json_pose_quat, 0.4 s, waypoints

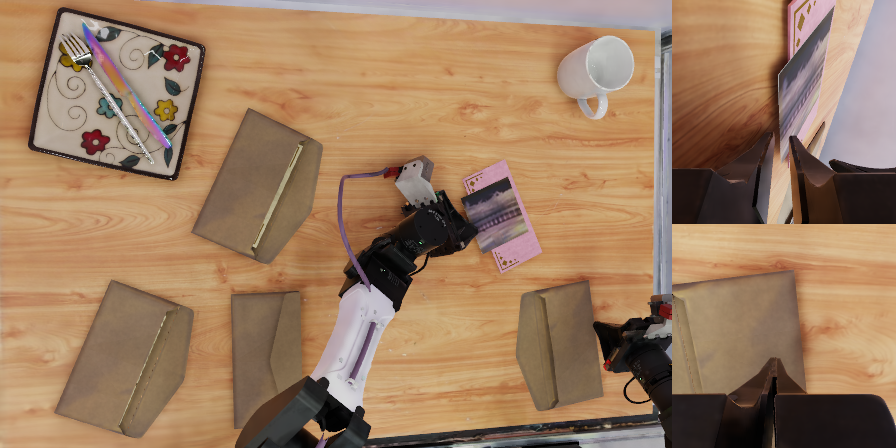R 258 -407 55, 61 3 -79, 5 -100 0, 0. L 421 -178 15, 36 -80 -48, 19 -45 88, 13. Camera 448 204 857, -2 -18 -98, 1 -98 18
{"right": {"position": [0.258, -0.407, 0.055], "rotation": [0.009, -0.946, -0.026, -0.322], "gripper": 0.000}, "left": {"position": [0.421, -0.178, 0.015], "rotation": [0.497, 0.843, 0.175, 0.108], "gripper": 0.013}}

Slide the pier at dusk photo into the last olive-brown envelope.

{"right": {"rotation": [0.009, -0.946, -0.026, -0.323]}, "left": {"position": [0.422, -0.185, 0.016], "rotation": [0.487, 0.848, 0.181, 0.101], "gripper": 0.014}}
